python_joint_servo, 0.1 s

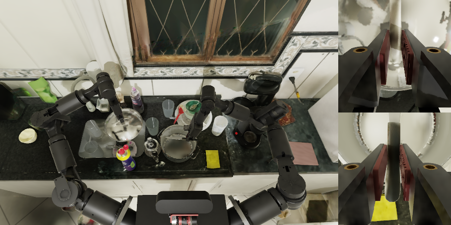R joints -14 63 50 -95 81 108 0, 368 -66 182, 1 17 -99, 99 -12 -1, 14. L joints -12 37 -20 -90 -106 105 -3, 461 325 250, 0 1 -100, -90 -44 0, 13. Camera -86 34 1227, 52 1 -86, 0 -100 -1
right.servo_j([-0.245, 1.093, 0.881, -1.662, 1.420, 1.883, 0.000])
right.gripper.move(0.014)
left.servo_j([-0.215, 0.641, -0.357, -1.574, -1.850, 1.840, -0.048])
left.gripper.move(0.013)

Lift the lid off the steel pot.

right.servo_j([-0.243, 1.118, 0.881, -1.664, 1.416, 1.868, -0.067])
right.gripper.move(0.000)
left.gripper.move(0.000)
